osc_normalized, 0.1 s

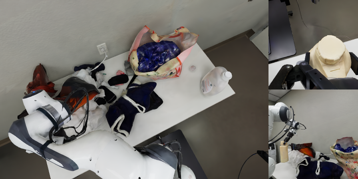R 364 390 343, -65 17 -74, 28 96 -2, 70. Camera 287 60 1081, 30 -14 -94, -43 -90 0

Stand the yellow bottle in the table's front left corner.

[-0.005, 0.156, -0.044, 0.000, 0.000, -0.006, 0.33]
